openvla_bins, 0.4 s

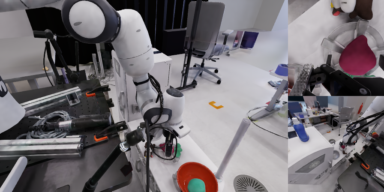R 122 269 790, 0 83 55, 17 -55 82, 85. Camera 701, 0 -83 -55

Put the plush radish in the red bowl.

128 128 128 127 128 129 131
